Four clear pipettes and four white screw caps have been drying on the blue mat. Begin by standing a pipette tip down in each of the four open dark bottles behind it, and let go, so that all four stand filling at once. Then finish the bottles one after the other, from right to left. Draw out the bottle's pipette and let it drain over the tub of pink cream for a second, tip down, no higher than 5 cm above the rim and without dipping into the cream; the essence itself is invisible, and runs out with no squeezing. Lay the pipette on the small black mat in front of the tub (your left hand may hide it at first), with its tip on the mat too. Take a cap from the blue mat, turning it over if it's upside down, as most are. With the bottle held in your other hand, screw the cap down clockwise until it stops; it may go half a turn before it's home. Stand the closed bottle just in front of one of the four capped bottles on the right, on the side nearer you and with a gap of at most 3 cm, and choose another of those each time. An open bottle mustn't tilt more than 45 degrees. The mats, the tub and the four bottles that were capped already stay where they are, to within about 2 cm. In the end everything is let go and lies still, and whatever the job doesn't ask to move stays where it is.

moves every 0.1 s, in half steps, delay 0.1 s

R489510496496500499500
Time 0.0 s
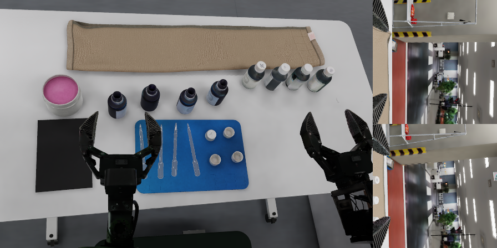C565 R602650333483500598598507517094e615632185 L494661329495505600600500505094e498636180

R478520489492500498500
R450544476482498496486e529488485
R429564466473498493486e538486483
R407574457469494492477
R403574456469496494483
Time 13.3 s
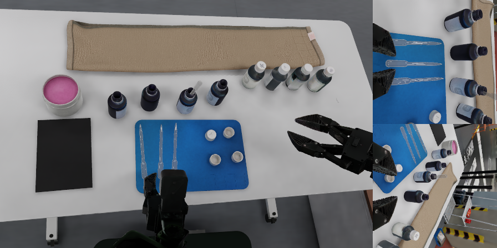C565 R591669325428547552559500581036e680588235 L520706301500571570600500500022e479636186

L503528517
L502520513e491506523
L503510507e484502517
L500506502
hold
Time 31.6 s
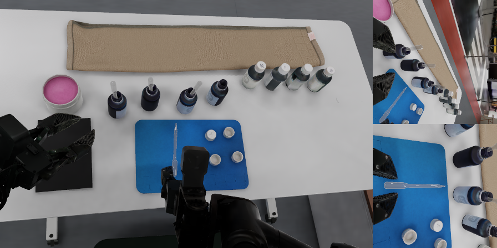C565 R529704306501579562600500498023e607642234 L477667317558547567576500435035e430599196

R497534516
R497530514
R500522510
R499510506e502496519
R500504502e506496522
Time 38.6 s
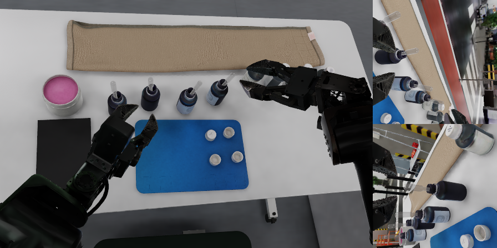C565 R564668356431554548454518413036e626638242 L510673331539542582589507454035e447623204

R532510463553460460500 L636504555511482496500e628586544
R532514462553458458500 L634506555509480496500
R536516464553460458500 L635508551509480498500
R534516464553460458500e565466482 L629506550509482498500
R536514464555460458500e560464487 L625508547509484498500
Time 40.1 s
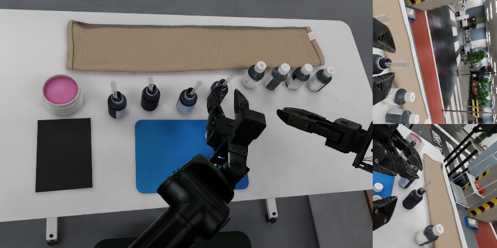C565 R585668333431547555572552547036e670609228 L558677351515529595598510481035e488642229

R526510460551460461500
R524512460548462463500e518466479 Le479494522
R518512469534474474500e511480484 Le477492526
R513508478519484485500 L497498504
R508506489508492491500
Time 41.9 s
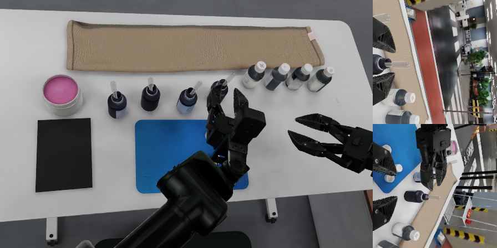C565 R591669325428547551558500581036e676599225 L558678353515529594598511481035e487641233

L512508543e513488545
L510504543e511486547
L506500532
L508500520
L507502507500500498494
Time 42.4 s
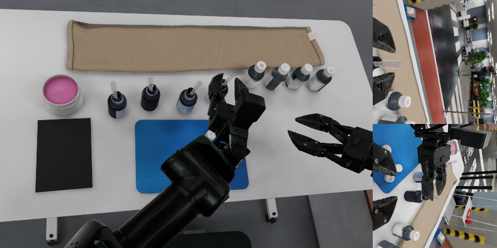C565 R591669325428547551558500581036e676599225 L559680361515530594598510481035e490639241

L505498503500500498494e493492517
L504498499500500500472e486492518
L502496502502502502475
L502484500500502500483
L502472498
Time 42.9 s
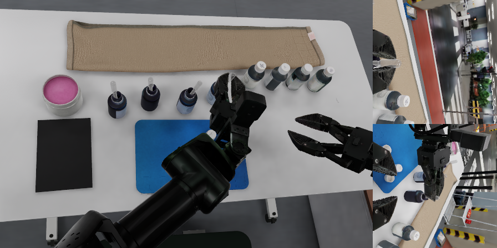C565 R591669325428547551558500581036e676599225 L560680362515529594598509481010e489638244

L503440495
L504414493
L505390497e466482526
L507388497e471480531
L495390497
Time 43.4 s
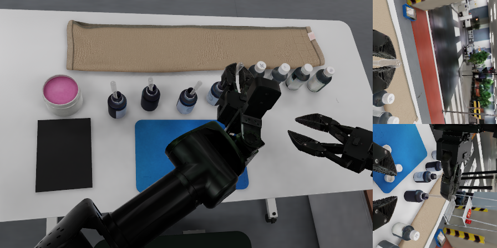C565 R591669325428547551558500581036e676599225 L560663360515531594598509482010e483636246

L481396494502500498491
L438412496500494498491
L409424494500490498491
L383440495500488498491
L382452491498490498491
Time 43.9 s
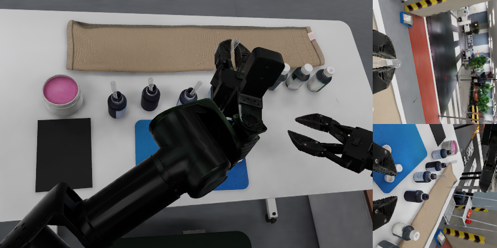C565 R591669325428547551558500581036e676599225 L547641359511531595599507486010e473632247

L371474491496488497491
L369490490496486497491
L366508488496486497491
L368514488496488497491e437482437
L366520488494488499491e443478436
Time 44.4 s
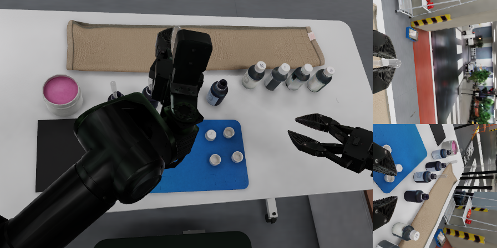C565 R591669325428547551558500581036e676599225 L514636357502532595600504496009e454627237

L366520486495486497491
L368524488496486497491
L370532486494488499491
L374554485492488498491
L380566488494488499491
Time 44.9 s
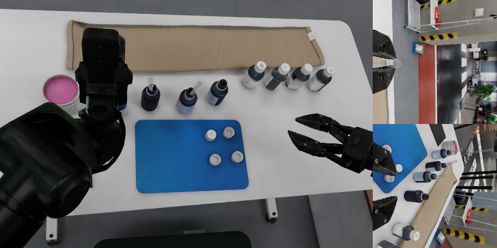C565 R591669325428547551558500581036e676599225 L481641355493535593600501507009e442620222

L389578486494488499491
L394578487494488499491
L423560489494492499491e503502476
L449540490496494499491e505506485
L478520496
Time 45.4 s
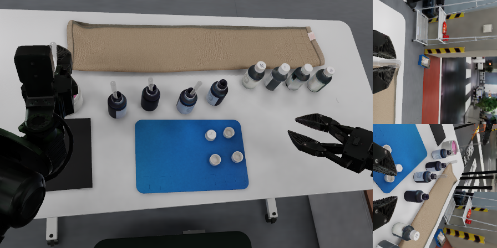C565 R591669325428547551558500581036e676599225 L457656353486538591599500515009e438617214

L496512497
L504502499
L504502499
L504502499
L504502499
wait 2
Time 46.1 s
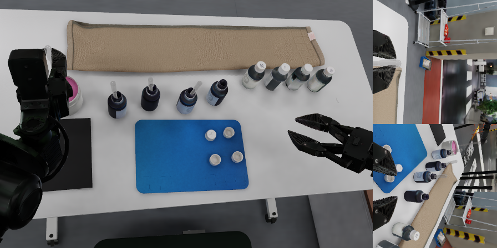C565 R591669325428547551558500581036e676599225 L455658353485539591599500516009e439617213

hold
hold
hold
hold
hold
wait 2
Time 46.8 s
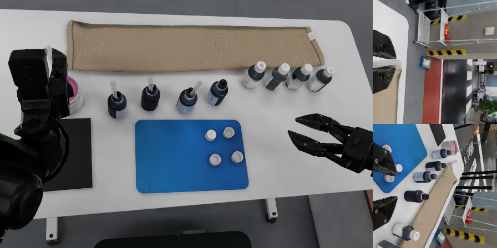C565 R591669325428547551558500581036e676599225 L455658353485539591599500516009e439617213

hold
hold
hold
hold
R495508497500502500500 L501500484
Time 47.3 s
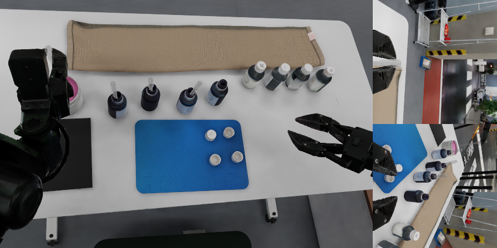C565 R591669325428547551558500581036e676600224 L455658353485539591599500516009e438617212

R491516494 L504498468
R482530490498504500500 L505506432496500499491
R478540489498508498500 L507510403492500500491
R469552484498508498500 L498542406472502498491
R461556480498508500500 L491566423454504495491
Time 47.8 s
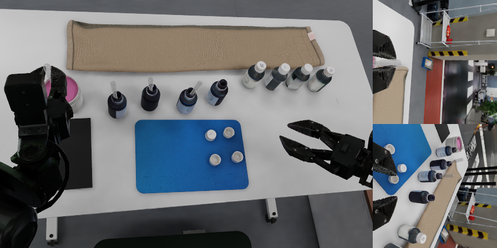C565 R588677324431548554562499579036e673605223 L457659339486544589599499516009e435611205

R459564480496510499500 L475572452444504495504
R457568479496510499500 L469580469436504493500
R457566481496510499500 L462574484436502495490
R461564482496510499500 L461568492436502495491
R466552485498508500500 L469566500442502493504
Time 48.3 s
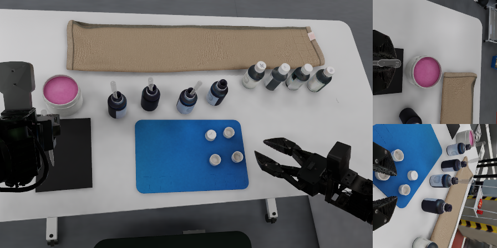C565 R579693319437551559568499573036e664617219 L452683323493587549599500513009e430604218

R470546486498506500500 L475564505449502492500
R478532489498506500500 L486560509467500493490
R483524493 L494552519482498496491
R492512498 L497552516492500498491
L500552518
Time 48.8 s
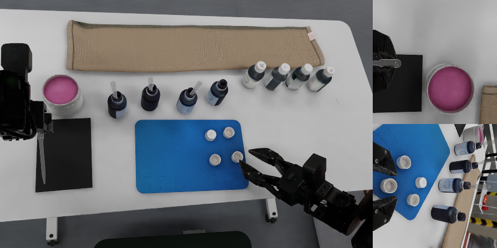C565 R573703316441553561571500570036e658624217 L447700323498598518599500512009e440609243

L501550516498500500504
L502546513498500500490
L502534509
L501522504
L502512502
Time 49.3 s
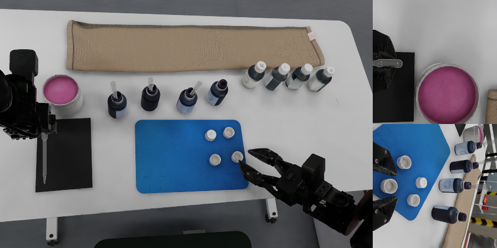C565 R573703316441553561572500570036e657624217 L447711327498599517599500512009e444611249

L502506502
L502504500500500500514
L500502500500500500509
L500502498500500500506
hold
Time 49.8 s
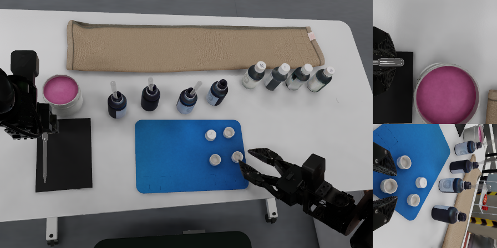C565 R573703316441553561572500570036e657624217 L447712327498599517599500512017e445611250

hold
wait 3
R497506504 L500494500
R493514507 L500488502
R486528509 L502480498502502498500
R484538511 L504472499
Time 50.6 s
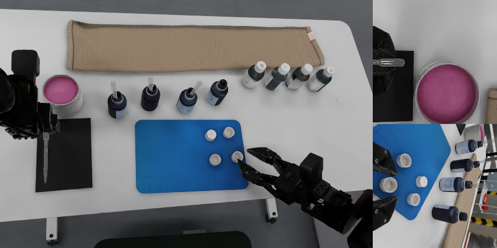C565 R572705317441553561572500570036e656625218 L448710327499598517599499512017e444611249

R488532508 L509466494505504497500
R493524505 L519462496507506493500
R498514502 L533460490513514488500
R498508500 L552460486518520483500
R498502500 L557460479522522482505
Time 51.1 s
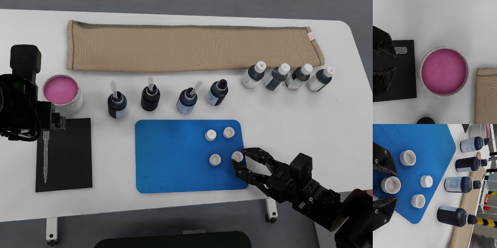C565 R570711319441553561572500570036e651629220 L455700327508596526600491503017e438609241

R496502499 L560462477522524482505
R496502497500500500482 L560464473522526482507
R499500496500500500482 L566464476522524480505
R499494496500500500486 L567466472522524480506
R499488496500500500492 L569466473522526480500
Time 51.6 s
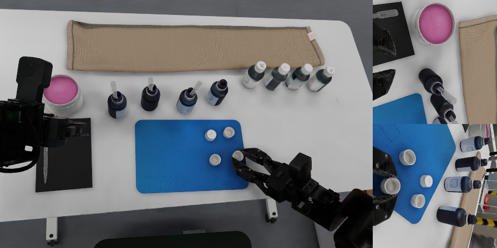C565 R570711319441552561572500570026e651629220 L472689324533584542594474478024e430602226

R496464499495502505492 L567468472520526482505
R492444498490502508492 L566466474520524480500
R471430500478508526490 L568464477522524480505
R455428499465514542490 L566466474522524480500
R443432501455518552490 L570466475523526478505
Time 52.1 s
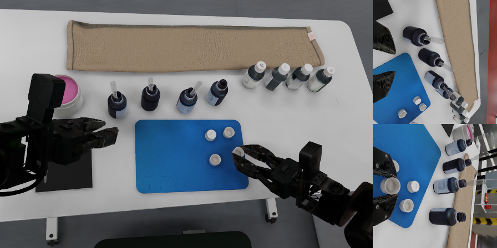C565 R566700318436552557574520564026e653627219 L491678320559565549580465450031e426597218

R438432504450520557490 L568466477522524480500
R436434506450522557490 L569466479523524478505
R437432508452522558490e443534491 L572464478521524478500
R436436506449522559490e433536489 L569468481520522480505
R440440506448522559490 L568464485523522478500
